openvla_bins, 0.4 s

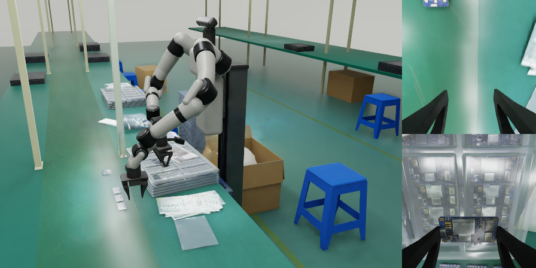R -175 133 1749, 7 93 37, 42 31 -85, 59. L -263 249 1495, 0 94 33, 94 -11 31, 49. Base. Camera 853, 0 -94 -34

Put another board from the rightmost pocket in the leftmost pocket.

137 148 108 129 127 127 152 128 128 128 128 128 128 141 128 128 128
